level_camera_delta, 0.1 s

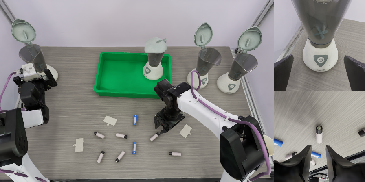R 105 789 274, -3 100 -5, 62 -2 -78, 27. L -444 740 508, -31 8 95, 95 -1 31, 89. Camera 850, 0 86 50, 100 -1 0

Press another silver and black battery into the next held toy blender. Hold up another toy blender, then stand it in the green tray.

R499523498500500500501 L493511528501498501501
